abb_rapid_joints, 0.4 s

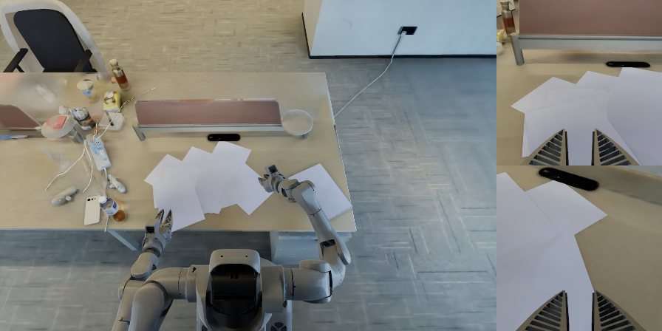R joints -32 -32 -17 -119 55 -78 -16, 592 -99 93, 59 33 -74, 50 -87 1, 26. L joints 124 16 -38 -163 -45 30 8, 353 344 191, 88 2 -47, 2 -100 0, 26. Camera -143 -42 1385, 53 1 -85, 1 -100 -1
T_ROB_R: MoveAbsJ [-31.7,-32.0,-17.4,-118.6,54.9,-78.2,-15.7], vmax, fine, tool0;
T_ROB_R: g_MoveTo 25.7;
T_ROB_L: MoveAbsJ [124.2,16.2,-38.4,-163.0,-44.7,30.2,7.5], vmax, fine, tool0;
T_ROB_L: g_MoveTo 26.0;

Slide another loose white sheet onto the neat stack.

T_ROB_R: MoveAbsJ [-26.4,-15.9,-28.3,-112.2,57.9,-78.2,-33.5], vmax, fine, tool0;
T_ROB_R: g_MoveTo 27.0;
T_ROB_L: g_MoveTo 27.1;
